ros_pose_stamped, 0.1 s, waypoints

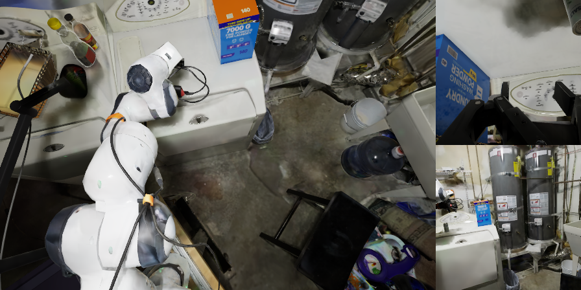R 489 648 208, 45 51 -73, -74 67 1, 53. Camera 316 115 973, 14 19 -97, 80 -60 0
pose: {position: {x: 0.4892, y: 0.6479, z: 0.2080}, orientation: {x: -0.374, y: 0.852, z: 0.152, w: 0.333}}
gripper: {position: 0.0533}

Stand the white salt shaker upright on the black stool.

pose: {position: {x: 0.4436, y: 0.6536, z: 0.1755}, orientation: {x: -0.386, y: 0.863, z: 0.132, w: 0.298}}
gripper: {position: 0.0615}
